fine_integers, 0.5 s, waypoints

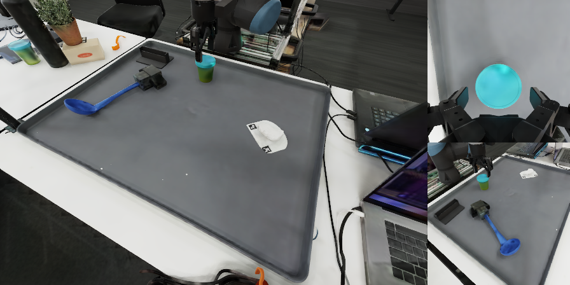R 297 36 102, 0 0 -100, 100 0 0, 85. Camera 836 313 412, -54 -24 -81, -42 91 2
29744,3572,10211,22179,22234,-9,8467

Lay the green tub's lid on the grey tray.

29772,3665,8171,22175,22229,-5,4463
